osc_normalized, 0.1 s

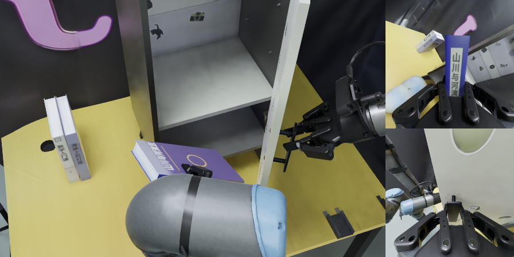R 297 -59 557, 39 72 -57, 88 -48 0, 33. L 417 141 350, 95 10 -28, 29 -48 83, 37. Camera -190 322 1307, 60 -20 -77, -32 -95 0

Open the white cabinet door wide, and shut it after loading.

[-0.013, -0.036, 0.000, 0.001, 0.001, 0.035, 1.00, -0.004, -0.024, 0.006, -0.036, -0.010, -0.002, 1.00]
